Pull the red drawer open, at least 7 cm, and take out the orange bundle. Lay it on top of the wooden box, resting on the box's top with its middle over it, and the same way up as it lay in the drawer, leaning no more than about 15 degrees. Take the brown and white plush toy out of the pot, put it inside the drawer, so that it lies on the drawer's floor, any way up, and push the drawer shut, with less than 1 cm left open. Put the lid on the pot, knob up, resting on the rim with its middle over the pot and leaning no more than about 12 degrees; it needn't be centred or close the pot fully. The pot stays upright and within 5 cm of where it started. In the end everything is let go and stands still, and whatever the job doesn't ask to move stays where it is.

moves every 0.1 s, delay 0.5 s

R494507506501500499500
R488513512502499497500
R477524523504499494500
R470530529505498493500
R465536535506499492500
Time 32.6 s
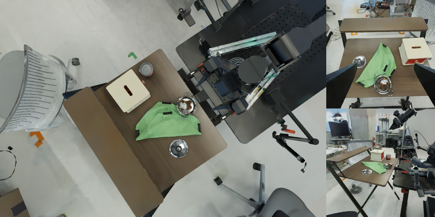C588 R537656266437565458445501583087

R464538536506498492500
R462538537506498492500
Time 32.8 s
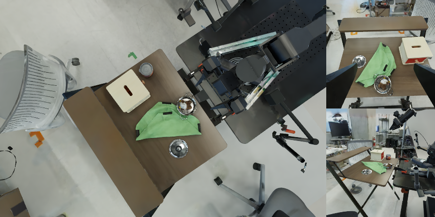C588 R534659268438567458445502584086

R462538537506498492500
R462538537507498492500
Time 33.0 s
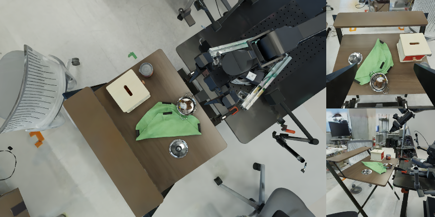C588 R530663272441570459445502583086

R462538538507498492500
R462538538506498491500
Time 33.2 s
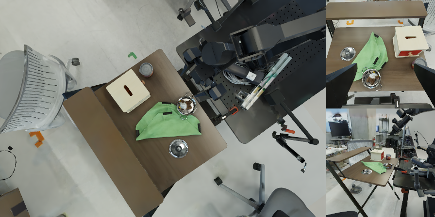C588 R523671280446575462444502583086

R462539537506498491500
R464543534507498491500
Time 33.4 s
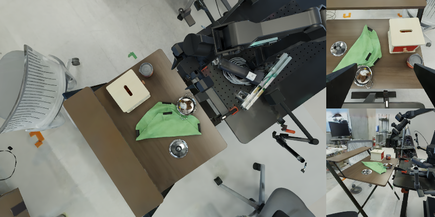C588 R516679287451580464443503582086

R465546529507498491500
R471550518504499494500
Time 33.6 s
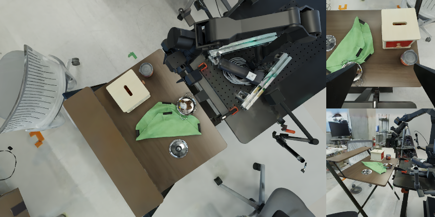C588 R508687295457584467442502582086

R475551508
R484541500
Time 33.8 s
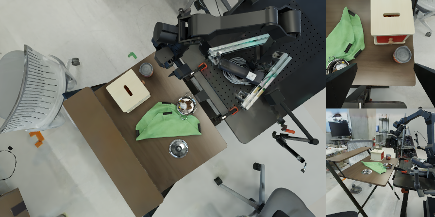C588 R501695303463588470442503581086

R490529497
R496513497
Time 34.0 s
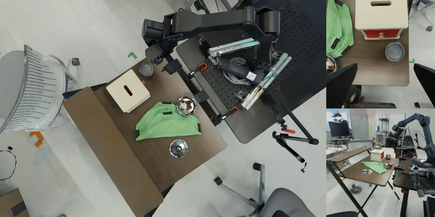C588 R494704309469591473441503580086

R498504499
hold
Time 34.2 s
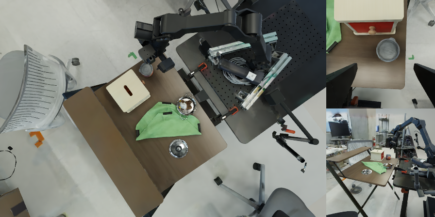C588 R489714313473593475440504580086

hold
hold
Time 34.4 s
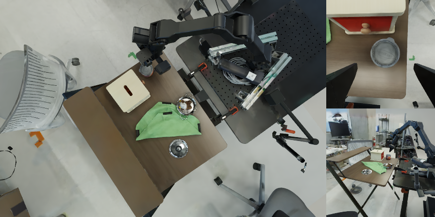C588 R486723312473593475440504580086

hold
R498510499
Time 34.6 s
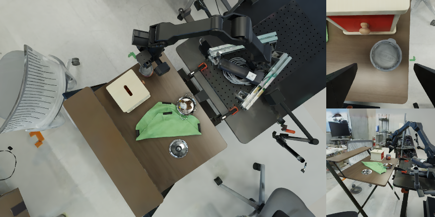C588 R485725312473593475440504580086

R496520499
R496526498
R495524497
R495521496
R494519496
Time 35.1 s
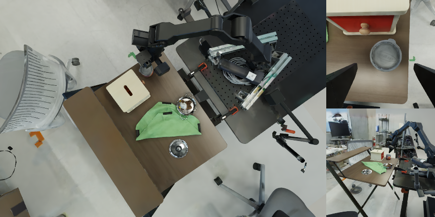C588 R485725312473593475440504580086

R494516495
R494514496
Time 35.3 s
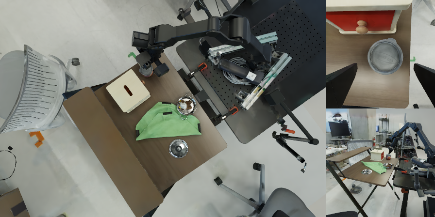C588 R484731311473593475440504580086

R497508498500501500470
R498503499500501500470
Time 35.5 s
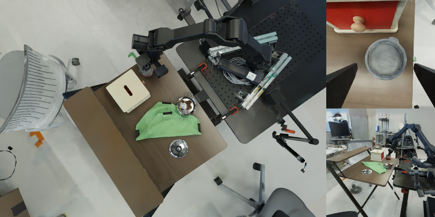C588 R484734311473593475440504580086

R500500500500500500483
hold
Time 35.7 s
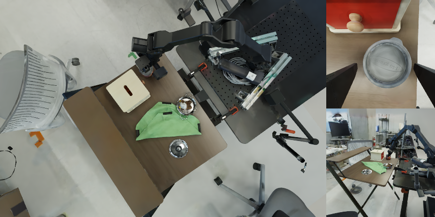C588 R483738310473593475440504580086

R500500500501500501495
R500500500500500500495
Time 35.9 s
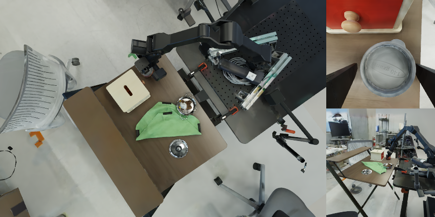C588 R482741309473593475440504580080

R500500500500500500505
hold
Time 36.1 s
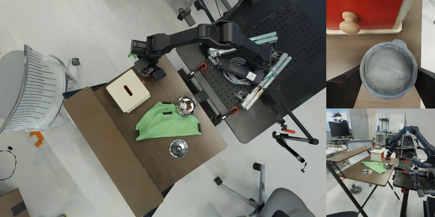C588 R481741309473593475440504580061

hold
hold
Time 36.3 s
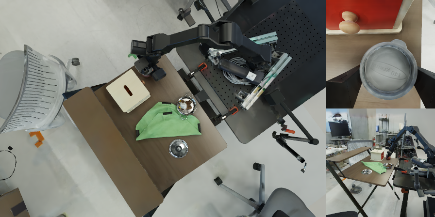C588 R481741309473593475440504580061

hold
R498497504
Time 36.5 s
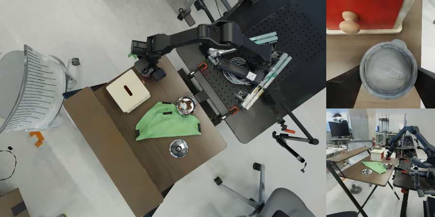C588 R481741309473593475440504580061

R496495508
R495497508
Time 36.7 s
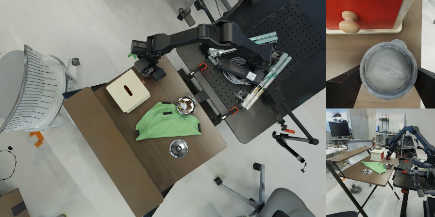C588 R481741309472593475440504580061

R497502507
R499504503500500500523
R499501501500500500523
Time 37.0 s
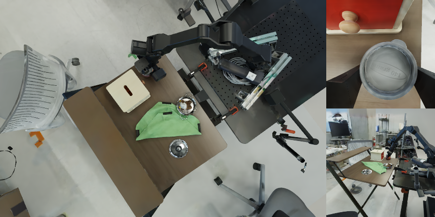C588 R481741309472593475440504580061

R499500500500500500515
hold
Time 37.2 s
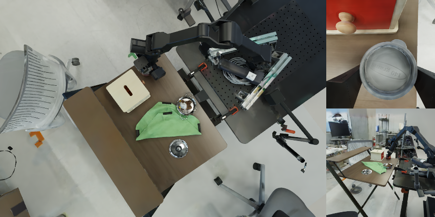C588 R480740311472593476441503580061

hold
hold
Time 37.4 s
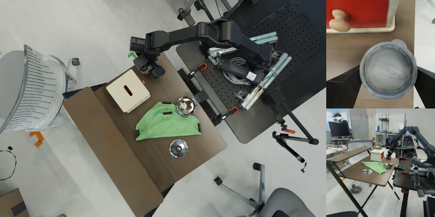C588 R480741312473593476441504580070

hold
R504487503
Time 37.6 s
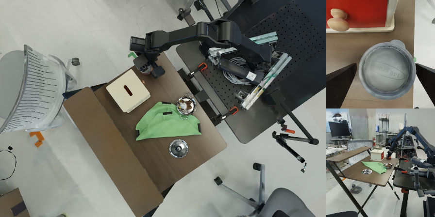C588 R480741312472593476441503580086

R507475505
R509463502499500501461
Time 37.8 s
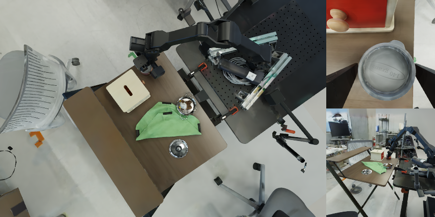C588 R480741312472593476441503580083

R511460497498500502461
R510470478494500508475
R507482460490500514500
R504493461491500513510
